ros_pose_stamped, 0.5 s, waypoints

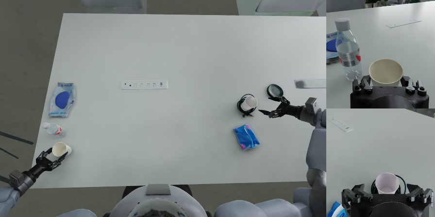R 507 -574 154, 50 52 -69, 72 -70 0, 94. L 284 505 70, 74 -42 -53, -50 -87 0, 66. Camera 146 -2 1090, 34 -3 -94, -1 -100 3
right_pose: {position: {x: 0.5071, y: -0.5742, z: 0.1543}, orientation: {x: -0.849, y: -0.357, z: -0.360, w: 0.153}}
right_gripper: {position: 0.0944}
left_pose: {position: {x: 0.2837, y: 0.5051, z: 0.0702}, orientation: {x: 0.845, y: -0.226, z: 0.470, w: 0.123}}
left_gripper: {position: 0.0655}

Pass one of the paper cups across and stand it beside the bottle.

right_pose: {position: {x: 0.5030, y: -0.5830, z: 0.1490}, orientation: {x: -0.854, y: -0.353, z: -0.354, w: 0.145}}
right_gripper: {position: 0.0949}
left_pose: {position: {x: 0.2826, y: 0.5075, z: 0.0579}, orientation: {x: 0.845, y: -0.225, z: 0.469, w: 0.121}}
left_gripper: {position: 0.0642}
